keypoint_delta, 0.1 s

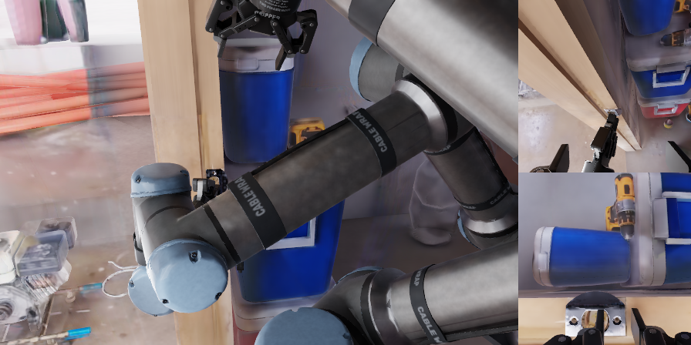R -94 375 800, 15 2 99, 1 100 -2, 28. L -18 106 706, -30 78 54, 95 26 16, 88. Camera 455, -1 38 92, 100 2 0

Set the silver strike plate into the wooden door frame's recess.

R500500480500478500501523499 L500500500
